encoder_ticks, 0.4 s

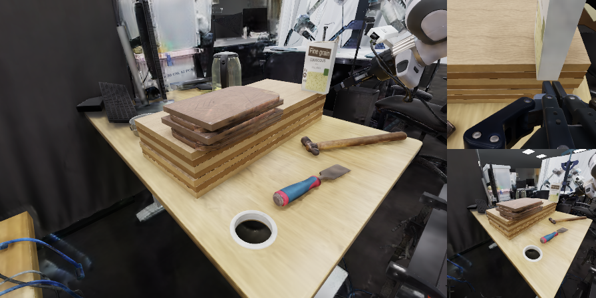R joints -4 4 -26 -143 119 147 35, 512 -231 157, 82 6 -57, 8 -100 0, 7. Camera 164 513 357, 70 -51 -50, -61 -79 -4
2000,2098,1747,418,3404,3718,2450,7

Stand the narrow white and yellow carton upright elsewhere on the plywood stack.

2001,2119,1748,432,3399,3712,2458,6
